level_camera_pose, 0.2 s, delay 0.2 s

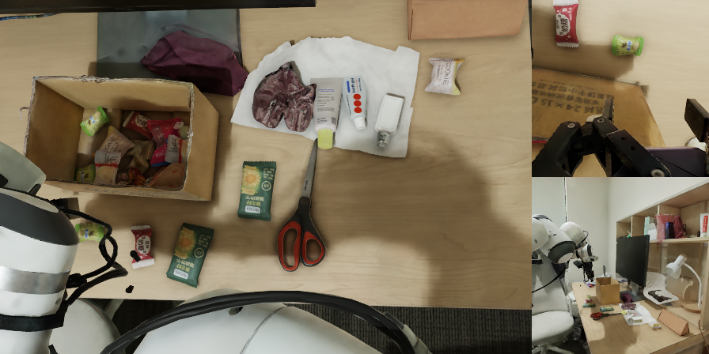R -416 714 83, -14 98 16, -98 -12 -15, 69. Camera 868, -15 97 17, 99 15 0
R396679271486598516402488485069

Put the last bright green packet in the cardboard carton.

R396693266496599512400497491070
